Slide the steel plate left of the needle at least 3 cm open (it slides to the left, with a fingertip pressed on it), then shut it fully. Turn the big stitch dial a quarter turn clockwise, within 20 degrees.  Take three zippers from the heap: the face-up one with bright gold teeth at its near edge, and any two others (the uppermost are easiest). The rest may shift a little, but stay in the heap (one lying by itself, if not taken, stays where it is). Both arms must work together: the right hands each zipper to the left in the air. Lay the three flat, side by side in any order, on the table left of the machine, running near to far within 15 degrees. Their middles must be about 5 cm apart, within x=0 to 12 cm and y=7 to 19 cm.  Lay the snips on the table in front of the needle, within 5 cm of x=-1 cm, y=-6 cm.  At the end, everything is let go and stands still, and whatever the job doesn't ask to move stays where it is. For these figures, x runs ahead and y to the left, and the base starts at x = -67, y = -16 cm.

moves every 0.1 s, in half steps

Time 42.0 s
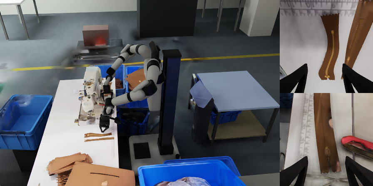C534 R430806670509581442401502486057e479726758 L430797576474596498510501400052e511703568

R502512496 L507486495
R500508498 L506496497
R502508498 L504498496
R502506498 L504498496
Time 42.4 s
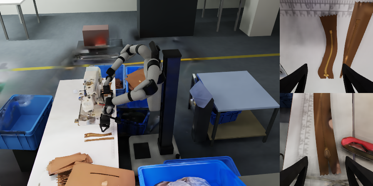C534 R430807670510581442401501486057e478726758 L431797576474597498510501401052e512702568

R500500500 L500500500500500500500 B500500500
R500500500 B500500500
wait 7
R500502500500500500495
R500504500500500500495
R500502500500500500490
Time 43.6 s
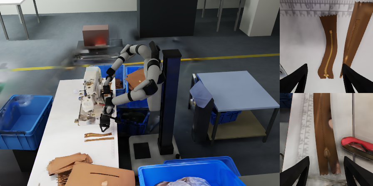C534 R430807670509581442401501486050e478726758 L431797576474597498510501401052e512702568

R500502500500500500490
R500502498500500500490
R500502498500500500490
R500500498500500500490
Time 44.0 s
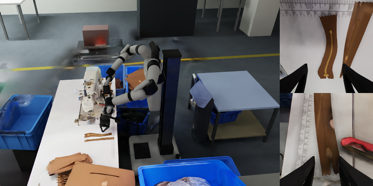C534 R430807670509581442401501485034e478727758 L431797576474597498510501401052e512702568

R500500500500500500490
R500500500500500500490
R500500500500500500490
R500500500500500500495
